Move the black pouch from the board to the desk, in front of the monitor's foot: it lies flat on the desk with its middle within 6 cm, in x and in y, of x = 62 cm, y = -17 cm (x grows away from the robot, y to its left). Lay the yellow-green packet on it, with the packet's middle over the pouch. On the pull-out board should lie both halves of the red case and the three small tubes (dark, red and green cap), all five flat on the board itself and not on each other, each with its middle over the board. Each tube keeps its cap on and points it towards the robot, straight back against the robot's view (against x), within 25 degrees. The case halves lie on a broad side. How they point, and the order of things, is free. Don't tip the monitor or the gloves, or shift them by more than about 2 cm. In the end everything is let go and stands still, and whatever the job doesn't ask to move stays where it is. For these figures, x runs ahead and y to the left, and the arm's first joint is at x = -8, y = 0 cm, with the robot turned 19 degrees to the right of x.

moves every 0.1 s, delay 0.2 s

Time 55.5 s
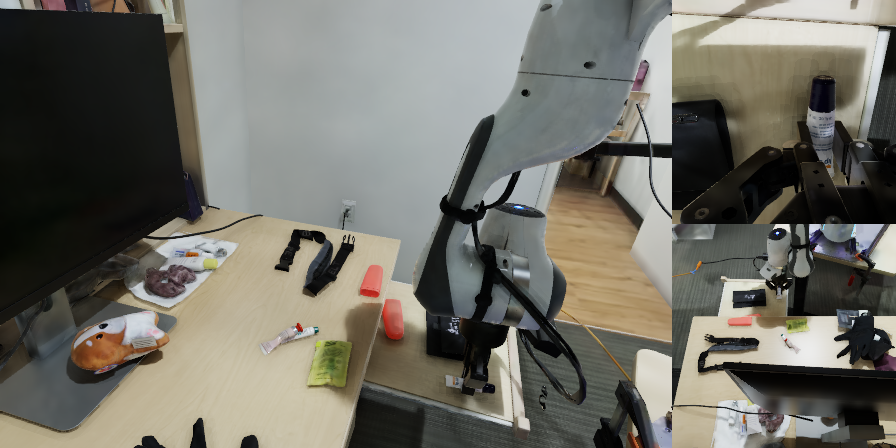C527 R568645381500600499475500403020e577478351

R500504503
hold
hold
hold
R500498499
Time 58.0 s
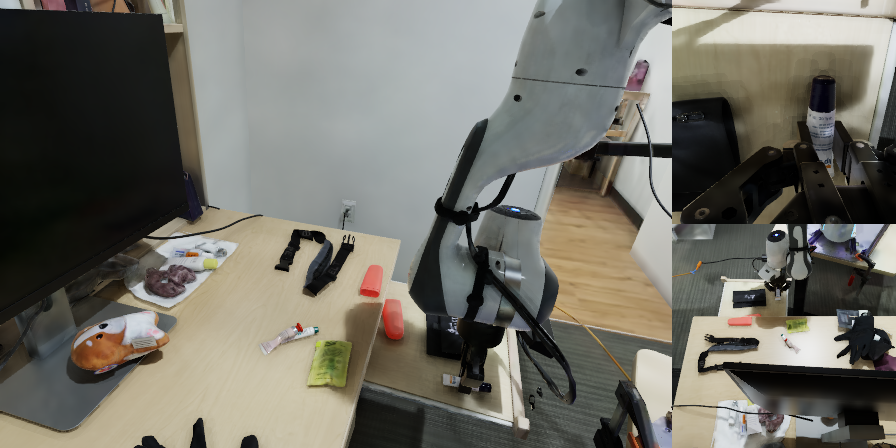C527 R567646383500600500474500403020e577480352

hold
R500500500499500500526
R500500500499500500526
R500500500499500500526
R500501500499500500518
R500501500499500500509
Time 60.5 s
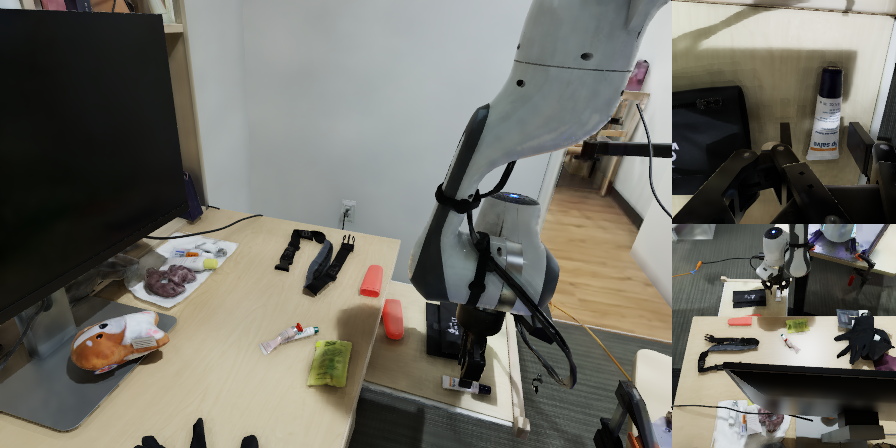C527 R567640385500600500477500403046e576475347

R513460519500452500500
R516473525500449500500
R516482530500448500500
R515489535499447500500
R513494540499447501500
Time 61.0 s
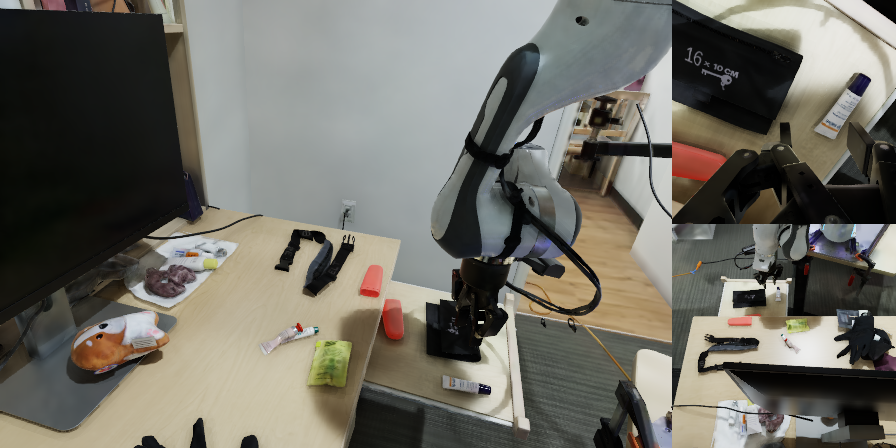C527 R568625394501600500529500404046e581463339

R510498543499447501500
R507502544499447501500
R505507541499451501500
R503510538499455502500
R501512530499464502500
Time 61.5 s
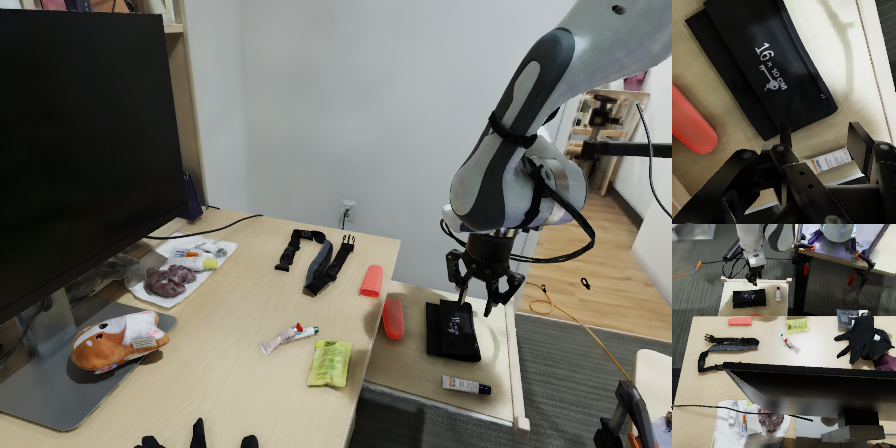C527 R574621407502600500581499441046e589463343

R500512525499471502500
R498510517499479502500
R496509512499485502500e517510515
R495507507500491502500e515508512
R496506505500495502500
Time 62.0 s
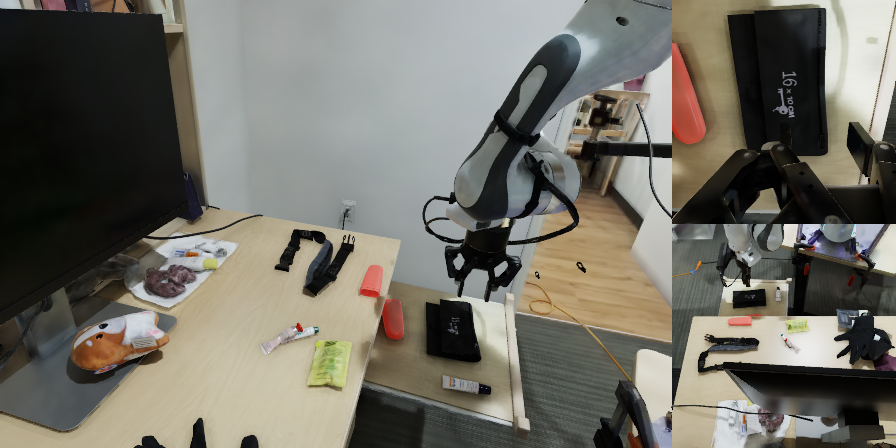C527 R576622416502600500597498476046e594467349

R497506504
R495506503
R494505503
R496504502
R499503502
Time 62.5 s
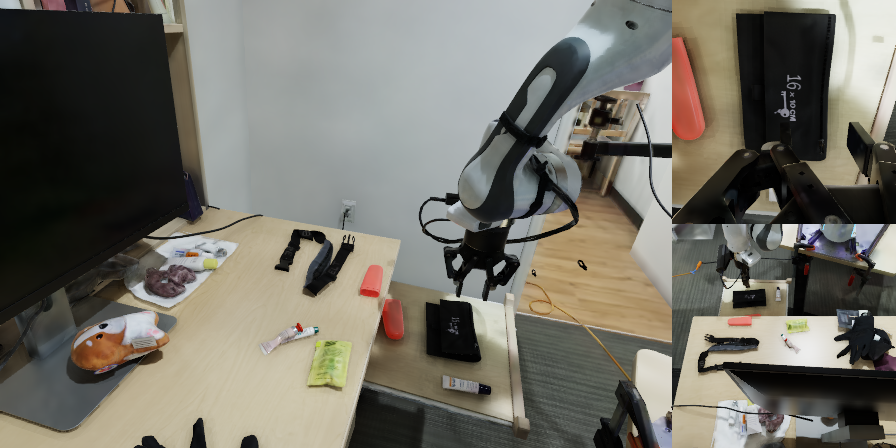C527 R575623417501600500598499481046e597468350

hold
hold
hold
hold
hold
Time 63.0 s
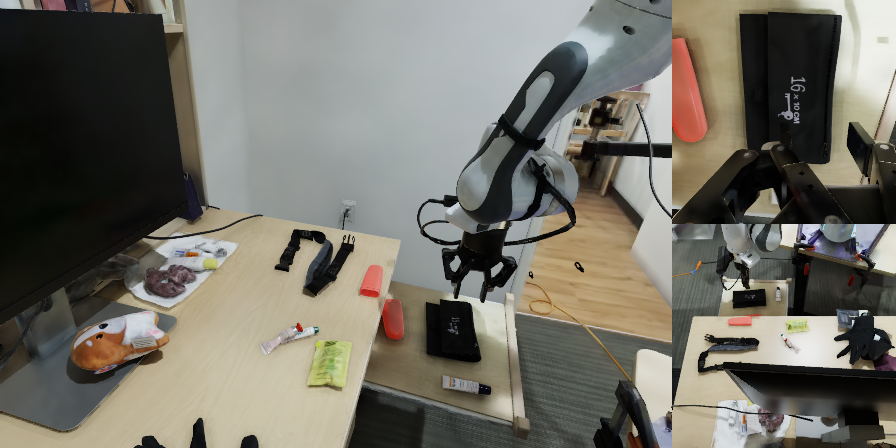C527 R575624418500600500598500482046e597469352

hold
hold
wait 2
R499505500500500500540
R497511502500499500540
R497521504500499500539
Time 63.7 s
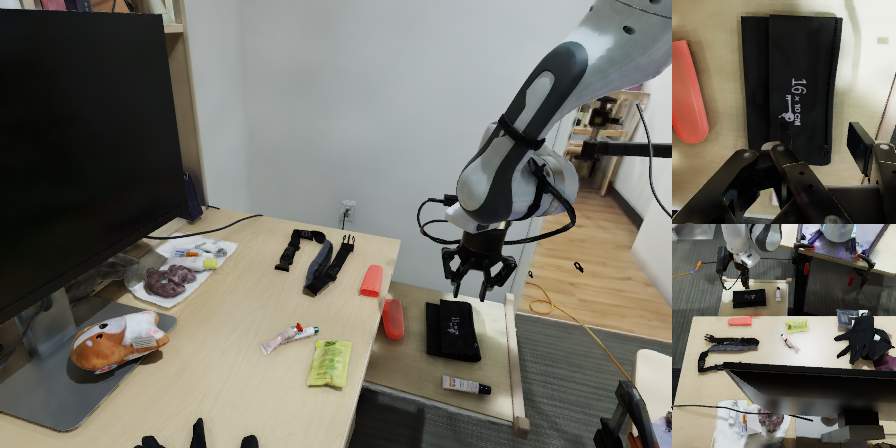C527 R575624418500600500598500482047e597469352

R496530505500499500530
R496537506500499500522e502529523
R497540506500499499513e502532524
R498541506500500500505
R499540506
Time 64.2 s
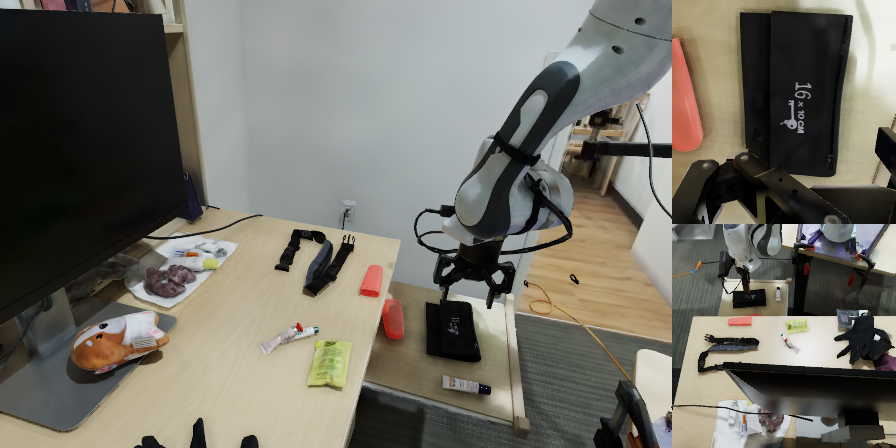C527 R574631418500600500599500483085e597474355

R499536506
R499533506
R499525507
R500518507
R501511507
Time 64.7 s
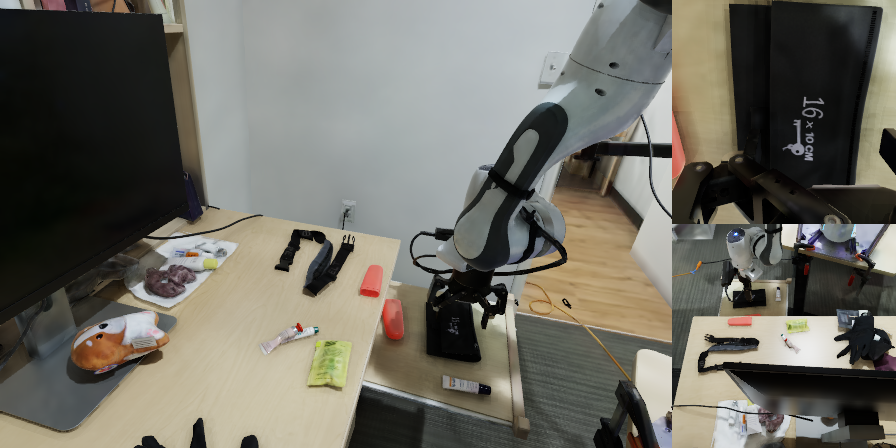C527 R574644418499600500599501483087e597483362

R502506506
R502503505
R502502504
R502502504
R503502503
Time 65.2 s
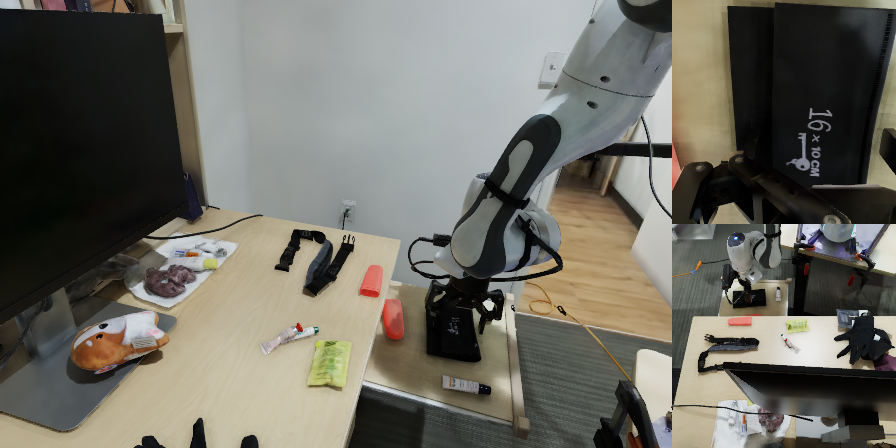C527 R573647419499600500599501483087e597487364

R503502502
R502501501
hold
hold
hold
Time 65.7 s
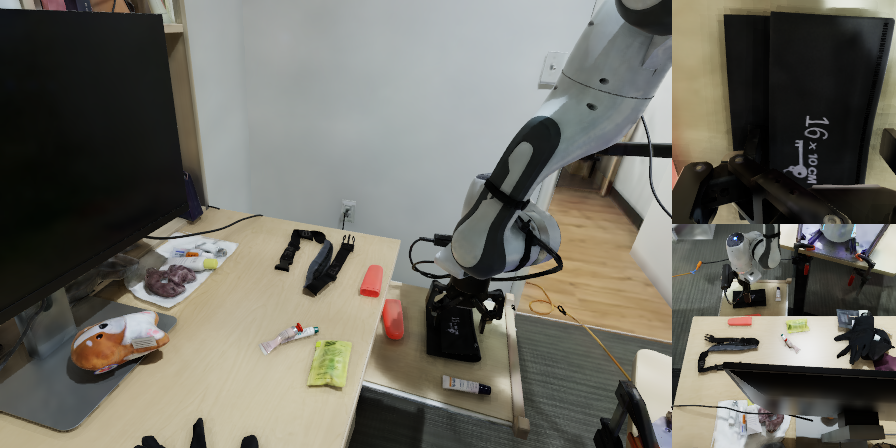C527 R574648420499600500598501483087e597487364

hold
hold
hold
hold
hold
hold
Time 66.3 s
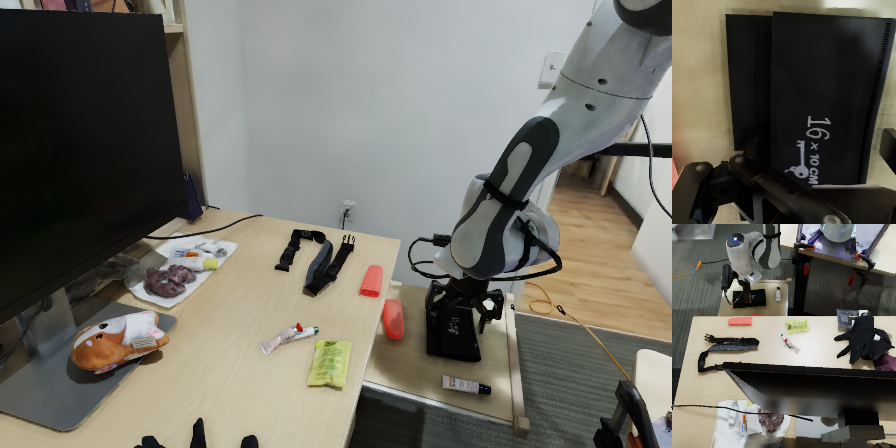C527 R574648420500600501599500483087e596488364

R500499499499500500460
R500499499499499500460
R500499499499499500460
R500499499499499500460
R500499499499499500460
R500500499500499500460
